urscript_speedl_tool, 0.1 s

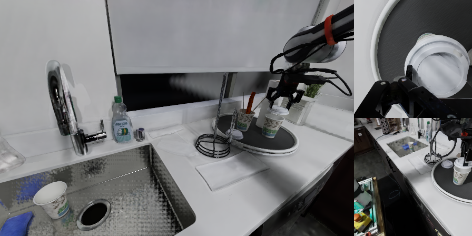R 528 222 656, 1 100 3, -97 0 23, 74. Camera 406, 2 42 91, 100 -5 0

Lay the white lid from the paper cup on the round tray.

speedl(in_tool([0.000, 0.000, 0.000, 0.00, 0.00, 0.00]), a=5)
rq_move(69)
